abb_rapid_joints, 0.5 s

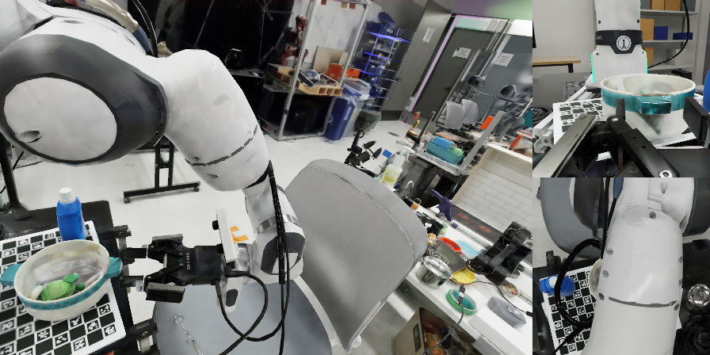R joints -14 66 4 -78 2 50 6, 336 -42 244, -97 23 9, 23 97 0, 58. Camera 312 -400 657, 54 69 -49, 84 -50 22
MoveAbsJ [-14.1,66.1,4.5,-78.0,2.1,50.1,5.6], vmax, fine, tool0;
g_MoveTo 58.2;

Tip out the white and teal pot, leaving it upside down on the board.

MoveAbsJ [-14.4,65.7,4.5,-82.1,3.1,52.0,5.6], vmax, fine, tool0;
g_MoveTo 57.5;
